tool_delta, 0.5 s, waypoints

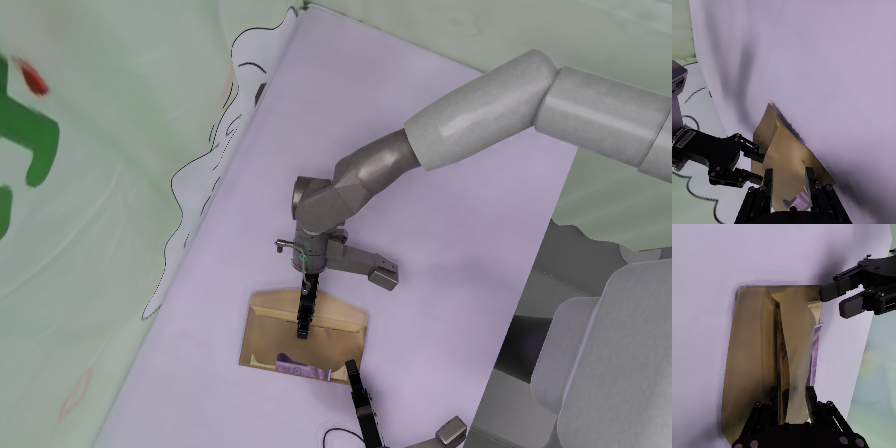R -54 913 -46, -13 67 -73, -11 -74 -66, 29. L 31 902 -127, -23 57 79, 15 82 -56, 35. Camera 939, 0 99 15, 100 0 0

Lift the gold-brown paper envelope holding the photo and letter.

R500495503490500500479 L502504500499500499501
